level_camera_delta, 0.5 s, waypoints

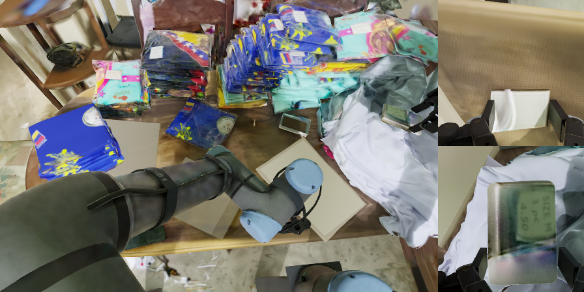R 582 534 394, -23 97 11, 46 0 89, 73. L 196 757 186, 0 100 0, -98 0 -19, 58. Camera 766, 3 87 48, 100 -4 0

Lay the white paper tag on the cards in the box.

R500500500500500500482 L499499498500500501487
